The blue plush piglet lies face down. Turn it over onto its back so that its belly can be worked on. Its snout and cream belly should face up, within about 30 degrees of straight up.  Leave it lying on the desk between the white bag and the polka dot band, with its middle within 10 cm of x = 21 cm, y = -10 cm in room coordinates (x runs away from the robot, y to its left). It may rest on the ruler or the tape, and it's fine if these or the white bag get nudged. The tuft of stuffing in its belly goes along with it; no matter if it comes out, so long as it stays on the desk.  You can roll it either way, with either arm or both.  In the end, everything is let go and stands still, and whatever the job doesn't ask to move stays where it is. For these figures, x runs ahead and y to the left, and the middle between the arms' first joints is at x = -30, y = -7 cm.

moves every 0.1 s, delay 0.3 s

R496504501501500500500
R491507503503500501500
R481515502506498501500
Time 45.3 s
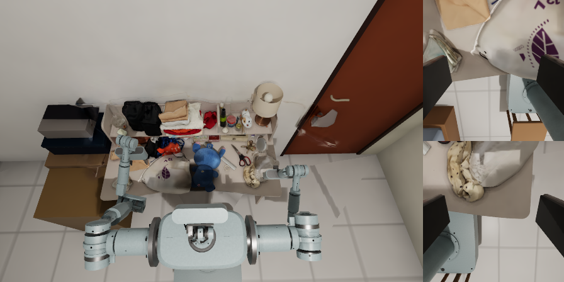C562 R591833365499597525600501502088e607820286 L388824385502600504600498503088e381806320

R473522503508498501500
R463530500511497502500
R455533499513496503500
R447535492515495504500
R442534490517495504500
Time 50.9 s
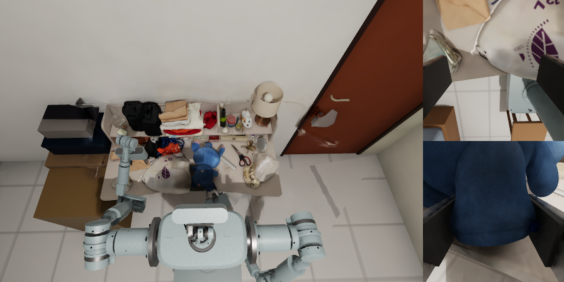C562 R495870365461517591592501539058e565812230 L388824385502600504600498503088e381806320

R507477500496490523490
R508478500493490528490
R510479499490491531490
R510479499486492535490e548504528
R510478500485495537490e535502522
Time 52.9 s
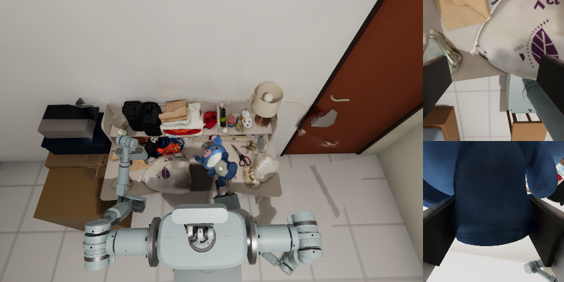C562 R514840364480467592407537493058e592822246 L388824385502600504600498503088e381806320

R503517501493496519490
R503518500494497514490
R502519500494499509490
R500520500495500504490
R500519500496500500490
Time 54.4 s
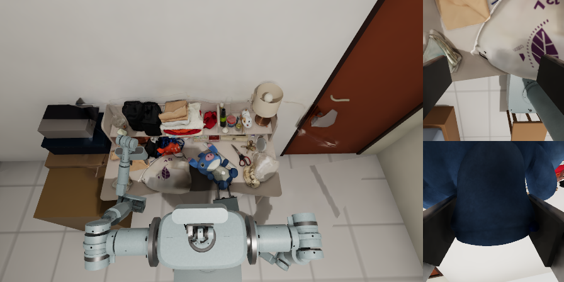C562 R516859364486482597402490483058e588823250 L388824385502600504600498503088e381806320

R500500500500500499530
R500500500500500499530
R500500500500500500522
hold
hold
hold
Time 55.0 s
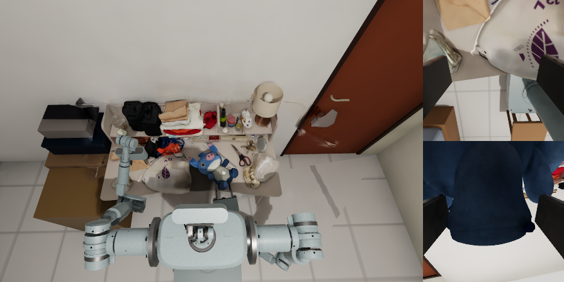C562 R516859364485482597402491484088e589823250 L388824385502600504600498503088e381806320

hold
R501496496
R502492491
R504486482
R506480475
R506480473
R506482475
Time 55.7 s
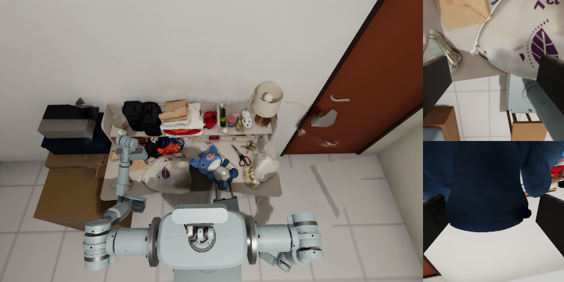C562 R516856361485482597402491483088e591822246 L388824385502600504600498503088e381806320

R504488483
R503492489
R502496495
R501499498
hold
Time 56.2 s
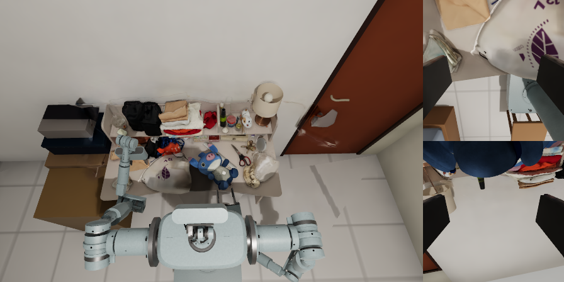C562 R519848350485482597402491483088e597819237 L388824385502600504600498503088e381806320

hold
hold
hold
hold
hold
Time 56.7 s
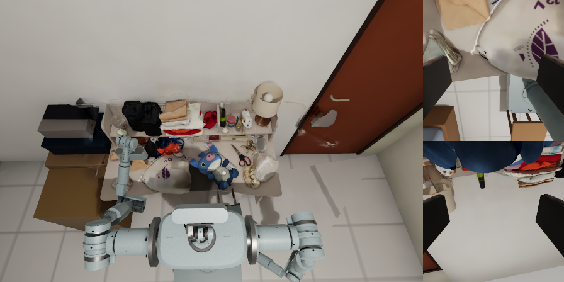C562 R519847350485482597402491483088e598818236 L388824385502600504600498503088e381806320

hold
hold
hold
hold
hold
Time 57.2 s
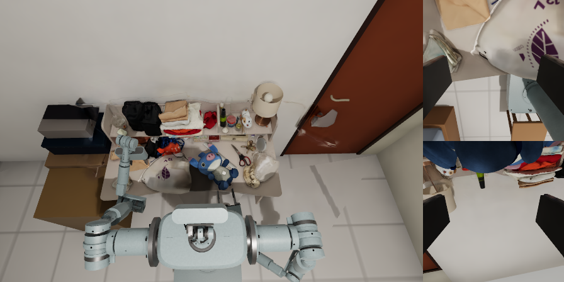C562 R519847350485482597402491483088e598818236 L388824385502600504600498503088e381806320

hold
hold
hold
hold
hold
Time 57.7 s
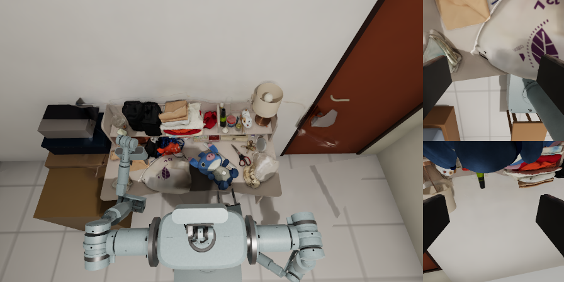C562 R519847350485482597402491483088e598818236 L388824385502600504600498503088e381806320

done
